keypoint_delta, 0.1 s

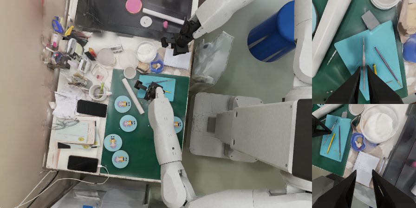R 99 1103 346, -33 93 -18, -16 14 98, 40. L -20 1189 137, -11 98 16, 46 -9 89, 17. Camera 1214, 0 100 6, 100 0 0

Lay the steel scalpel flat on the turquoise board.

R500500500501499496499501505 L500494500497500495501499503
